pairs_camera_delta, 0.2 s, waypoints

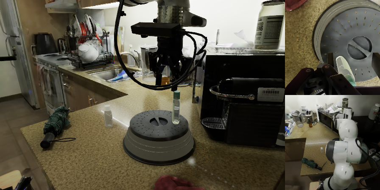R 72 -28 577, -6 95 32, -71 -26 65, 56. Camera 409, -2 -94 -34

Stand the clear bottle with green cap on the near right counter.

position x=+27 y=-10 z=+28 rotation rx=+0.8 ry=+1.6 rz=-1.4 grip=+1
